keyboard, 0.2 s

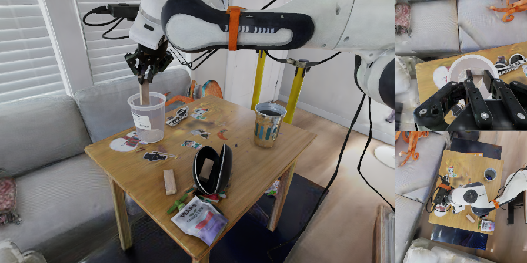R -152 232 657, -33 87 37, 82 7 57, 26. Camera 436, 0 53 85, 100 -1 0

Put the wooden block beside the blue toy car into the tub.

> a2 f24 w2 l1 x13
